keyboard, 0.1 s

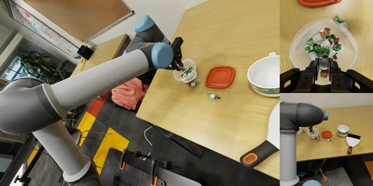R -171 491 525, -1 100 0, -68 -1 -73, 16. Camera 585, -54 60 60, 74 67 0

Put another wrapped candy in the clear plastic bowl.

> f3 x16
